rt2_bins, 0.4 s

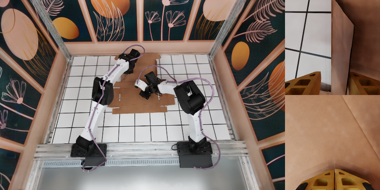R 377 -2 15, 23 53 -82, 91 -42 -1, 0. L 531 127 78, 44 35 -83, 16 -94 -31, 30. Camera -167 2 965, 49 -1 -87, -2 -100 0

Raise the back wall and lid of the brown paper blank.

0 128 128 128 128 128 128 255 128 128 127 128 129 128 255
